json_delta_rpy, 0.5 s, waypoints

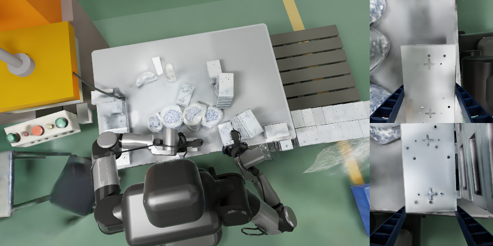R 171 -348 34, 30 2 -95, 8 -100 0, 80. L 216 -76 52, -2 -26 -97, -100 7 1, 80. Camera 160 -79 1184, 16 -2 -99, -17 -99 -1

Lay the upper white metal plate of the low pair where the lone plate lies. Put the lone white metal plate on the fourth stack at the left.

{"right": {"position": {"x": -1.1, "y": 1.2, "z": 29.5}, "rotation": {"roll": -0.3, "pitch": 0.0, "yaw": 0.0}, "grip": 0.38}, "left": {"position": {"x": 8.8, "y": 15.2, "z": 37.8}, "rotation": {"roll": -0.5, "pitch": -0.4, "yaw": 0.0}, "grip": 0.38}}
